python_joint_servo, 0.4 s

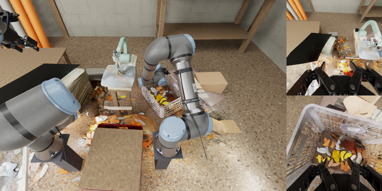R joints -77 -143 -105 -13 75 57, 660 -389 -269, 22 -22 -95, -71 -71 0, 72. L joints -44 -54 -111 -86 69 42, 377 398 312, 46 -4 -89, 0 -100 5, 88. Camera -309 -191 738, 64 -2 -77, -2 -100 0
right.servo_j([-1.336, -2.493, -1.831, -0.222, 1.306, 0.993])
right.gripper.move(0.072)
left.servo_j([-0.774, -0.946, -1.944, -1.506, 1.205, 0.729])
left.gripper.move(0.088)

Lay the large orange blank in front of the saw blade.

right.servo_j([-1.328, -2.332, -1.880, -0.334, 1.303, 1.002])
